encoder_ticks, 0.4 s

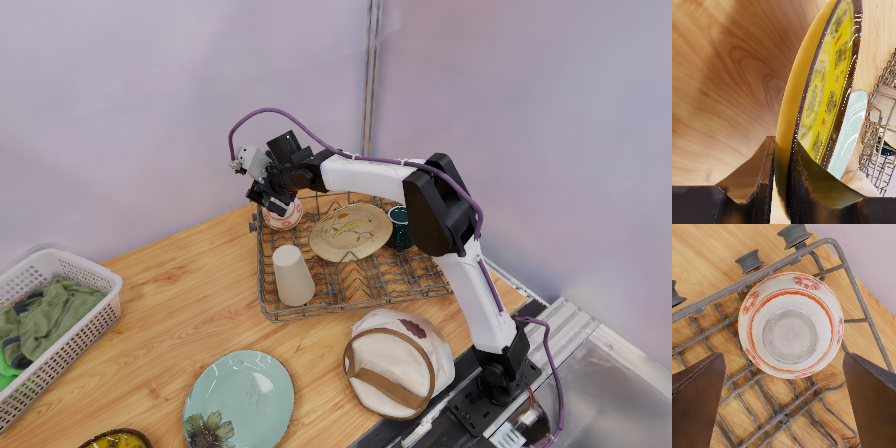R joints 15 127 111 -19 0 -32, 598 -169 153, 79 20 -58, 51 -74 44, 71. L joints 57 74 22 -21 56 -10, 207 357 51, 78 -33 -54, 42 -36 83, 8. Camera -47 89 684, 60 -41 -68, -57 -82 0
2217,3492,3306,1837,2052,1683,71,2693,2889,2293,1811,2689,1933,8

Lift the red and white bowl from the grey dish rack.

2208,3521,3309,1848,2060,1674,72,2701,2906,2284,1786,2730,1950,0
